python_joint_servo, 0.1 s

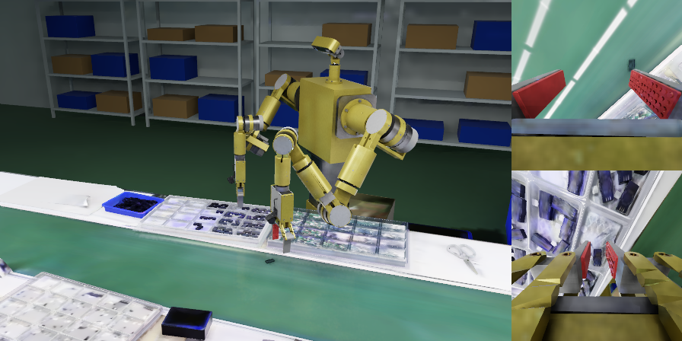R joints -53 105 -158 91 32 -116 -84, 376 -84 50, 1 0 -100, -27 -96 0, 23. L joints -121 -83 108 -117 -26 143 -33, 408 429 113, 0 -1 -100, -1 -100 1, 83. Camera 958 1672 870, -33 -88 -34, -94 35 0
right.servo_j([-0.925, 1.830, -2.754, 1.596, 0.552, -2.022, -1.470])
right.gripper.move(0.023)
left.servo_j([-2.114, -1.452, 1.884, -2.043, -0.452, 2.491, -0.580])
left.gripper.move(0.083)

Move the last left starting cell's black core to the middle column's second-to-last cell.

right.servo_j([-0.928, 1.836, -2.754, 1.585, 0.546, -2.019, -1.471])
right.gripper.move(0.025)
